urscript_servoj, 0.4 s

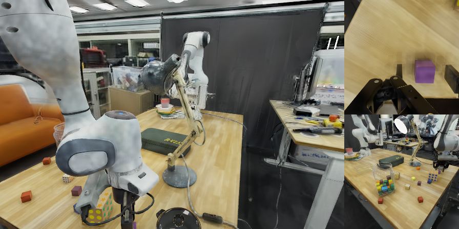R joints -19 35 -4 -137 15 172 11, 425 -206 26, -1 -1 -100, 76 65 -1, 62. Camera 155 -488 490, 83 46 -30, 49 -87 2
servoj([-0.3246, 0.6123, -0.0700, -2.3857, 0.2603, 2.9998, 0.1966])
rq_move(76)

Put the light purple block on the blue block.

servoj([-0.3269, 0.6124, -0.0664, -2.3837, 0.2628, 3.0002, 0.1941])
rq_move(193)
